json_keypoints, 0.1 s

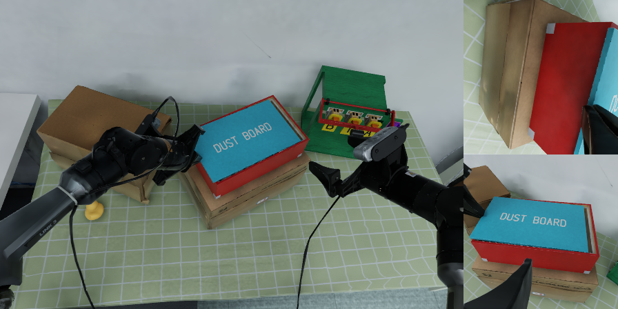R 315 -240 345, 70 51 -50, 59 -81 0, 100. L 352 30 244, 43 -44 -79, 55 -57 62, 0. Camera 5 2 849, 51 -7 -86, 1 -100 9
{"right": {"points": [231.5, -301.4, 404.8, 279.8, -191.7, 344.6, 350.8, -288.3, 344.8]}, "left": {"points": [301.3, 83.8, 338.7, 357.8, 24.8, 250.2, 346.8, 36.1, 237.9]}}

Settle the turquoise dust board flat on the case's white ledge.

{"right": {"points": [231.4, -301.4, 404.8, 279.6, -191.7, 344.4, 350.7, -288.5, 344.8]}, "left": {"points": [304.9, 77.0, 338.2, 361.1, 17.1, 250.1, 350.3, 28.4, 237.7]}}
